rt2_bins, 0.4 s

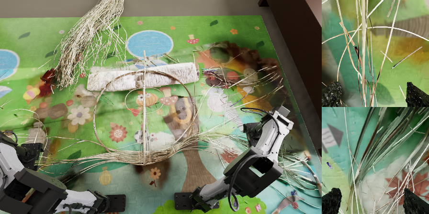R 258 -471 97, 3 -3 -100, -100 -3 -3, 66. L 190 486 105, 3 5 -100, 100 3 3, 66. Camera 51 -38 917, 42 -3 -90, -3 -100 1

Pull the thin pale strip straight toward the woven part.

0 128 152 167 111 128 128 0 129 103 167 145 127 128 1
